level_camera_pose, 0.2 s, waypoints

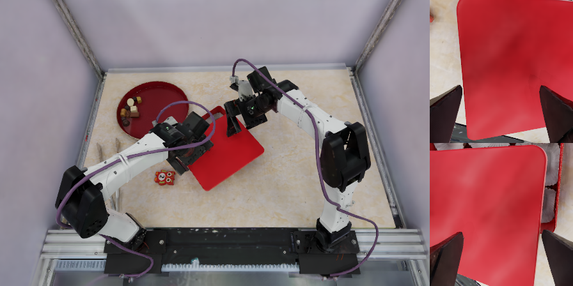R 55 817 512, -56 81 17, 74 41 54, 89. L -90 828 409, 0 91 41, 74 -28 61, 89. Camera 959, -3 87 49, 100 3 0
R514704378444581517574541554089 L478707352500591541574472561089

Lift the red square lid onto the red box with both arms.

R506702381442579518573542554089 L478703359511586550573459555089
